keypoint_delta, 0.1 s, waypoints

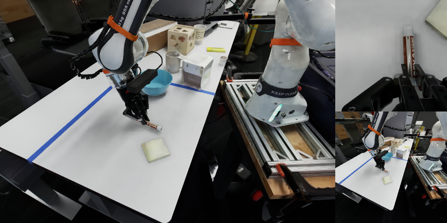R -87 505 496, 39 89 -23, -46 -3 -89, 16. Camera 535, 0 68 74, 100 -1 0

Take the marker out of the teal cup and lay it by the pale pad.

R513504494504491479517493509
